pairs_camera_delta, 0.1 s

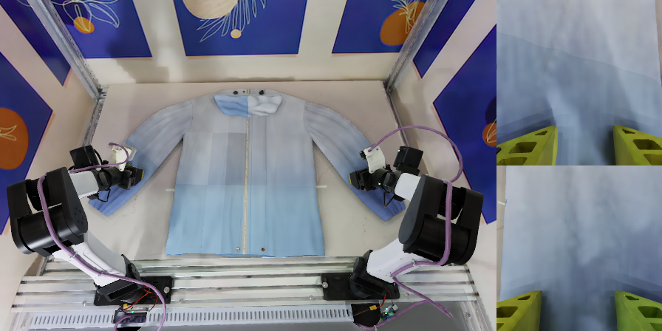R 366 24 951, -23 -15 96, 93 -32 18, 45. L -378 13 966, 28 -20 94, 92 33 -20, 34. Camera 857, -1 -51 -86

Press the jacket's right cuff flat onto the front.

R: position x=+2 y=-9 z=-16 rotation rx=+2.9 ry=-0.6 rz=-0.1 grip=-1 | L: position x=+0 y=+0 z=+0 grip=-34
